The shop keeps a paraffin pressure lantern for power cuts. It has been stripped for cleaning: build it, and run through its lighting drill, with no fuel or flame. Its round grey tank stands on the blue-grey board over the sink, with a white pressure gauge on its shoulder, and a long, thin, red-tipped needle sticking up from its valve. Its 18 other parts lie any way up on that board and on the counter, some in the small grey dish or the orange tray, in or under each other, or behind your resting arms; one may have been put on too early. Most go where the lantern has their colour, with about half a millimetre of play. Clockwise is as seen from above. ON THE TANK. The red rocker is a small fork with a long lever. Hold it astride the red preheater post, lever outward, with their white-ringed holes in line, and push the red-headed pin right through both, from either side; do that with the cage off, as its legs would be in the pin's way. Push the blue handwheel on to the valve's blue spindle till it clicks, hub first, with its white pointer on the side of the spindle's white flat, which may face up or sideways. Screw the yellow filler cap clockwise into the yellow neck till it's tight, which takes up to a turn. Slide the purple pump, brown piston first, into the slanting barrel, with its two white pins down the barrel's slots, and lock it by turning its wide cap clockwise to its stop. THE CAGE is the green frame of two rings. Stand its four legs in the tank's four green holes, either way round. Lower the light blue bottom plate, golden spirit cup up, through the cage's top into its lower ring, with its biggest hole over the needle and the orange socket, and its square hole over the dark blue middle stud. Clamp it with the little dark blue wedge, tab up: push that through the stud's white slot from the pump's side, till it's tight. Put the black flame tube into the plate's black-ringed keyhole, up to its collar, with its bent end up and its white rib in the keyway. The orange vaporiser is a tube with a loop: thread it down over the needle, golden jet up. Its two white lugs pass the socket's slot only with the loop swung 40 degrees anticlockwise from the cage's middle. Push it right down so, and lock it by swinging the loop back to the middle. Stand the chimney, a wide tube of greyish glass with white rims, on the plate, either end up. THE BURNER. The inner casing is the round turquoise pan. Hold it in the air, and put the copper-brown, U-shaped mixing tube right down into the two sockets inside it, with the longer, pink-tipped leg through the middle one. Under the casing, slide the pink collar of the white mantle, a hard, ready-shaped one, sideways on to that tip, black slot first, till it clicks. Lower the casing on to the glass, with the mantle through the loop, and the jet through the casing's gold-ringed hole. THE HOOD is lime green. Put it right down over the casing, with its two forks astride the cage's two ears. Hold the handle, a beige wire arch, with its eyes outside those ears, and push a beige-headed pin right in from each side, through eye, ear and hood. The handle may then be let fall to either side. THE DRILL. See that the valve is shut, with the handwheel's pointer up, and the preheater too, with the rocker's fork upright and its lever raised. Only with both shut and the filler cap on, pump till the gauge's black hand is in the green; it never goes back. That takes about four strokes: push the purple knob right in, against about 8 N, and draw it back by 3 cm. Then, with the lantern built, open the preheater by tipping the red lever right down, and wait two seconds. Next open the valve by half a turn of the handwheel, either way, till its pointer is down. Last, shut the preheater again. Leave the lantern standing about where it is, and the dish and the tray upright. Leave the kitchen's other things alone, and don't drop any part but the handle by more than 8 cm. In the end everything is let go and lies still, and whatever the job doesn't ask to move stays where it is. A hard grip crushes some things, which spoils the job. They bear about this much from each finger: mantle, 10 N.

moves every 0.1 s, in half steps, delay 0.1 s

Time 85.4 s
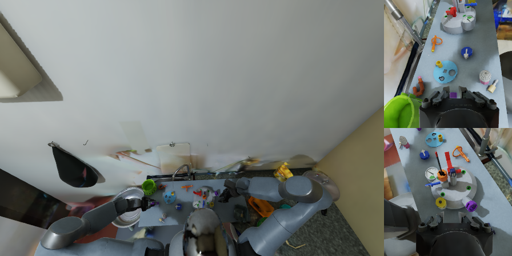C546 R540792341461592507537509592034e605649298 L421802341551580532517527405022e371667266

R520492511504496513500 L460516493506496513500
R522488510505490517500 L447524491507496517500
R532488517508492519500 L436530488506494519500
R521490513506496513500 L460516493505496511500
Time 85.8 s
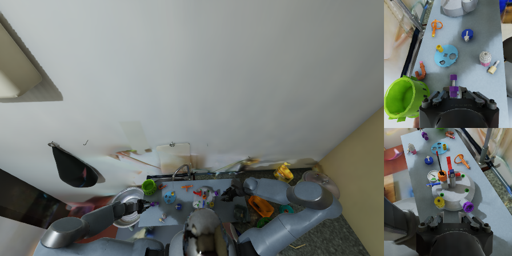C546 R544790343450586507531510595034e612653292 L411807339541584537517533407022e372666265

R524490511505494515500 L466526498505496511500
R527484513509488522500 L457542504507496515500
R535490519508492519500 L461544497504496513500
R537488518508490520500 L478522496500498508500
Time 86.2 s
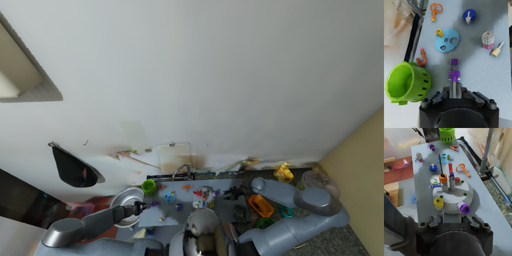C546 R549787345437577507522509597034e620660287 L401814340530585542516540409022e371668266

R541482519511486528500 L495506497
R546486520508488527500
R542490521509490522500 L499502496
R532490517508492519500e531556486 L499502496
